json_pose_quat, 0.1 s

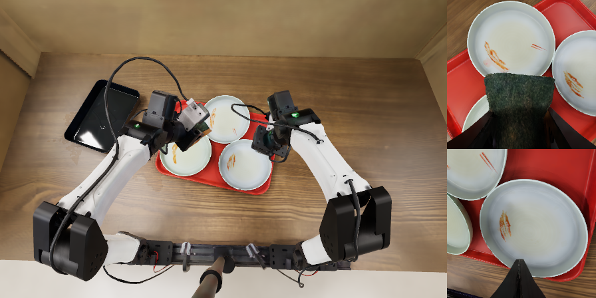R 317 -107 120, 6 32 -94, -23 -92 -33, 0. L 357 86 159, 39 -45 -80, -73 -68 2, 40. Camera 50 -14 874, 33 2 -94, 3 -100 -1
{"right": {"position": [0.317, -0.107, 0.120], "rotation": [0.167, -0.979, 0.119, -0.009], "gripper": 0.000}, "left": {"position": [0.357, 0.086, 0.159], "rotation": [0.134, 0.871, -0.378, 0.285], "gripper": 0.040}}

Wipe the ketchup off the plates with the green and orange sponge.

{"right": {"position": [0.316, -0.107, 0.120], "rotation": [0.166, -0.979, 0.119, -0.008]}, "left": {"position": [0.352, 0.050, 0.172], "rotation": [0.158, 0.834, -0.440, 0.292], "gripper": 0.000}}
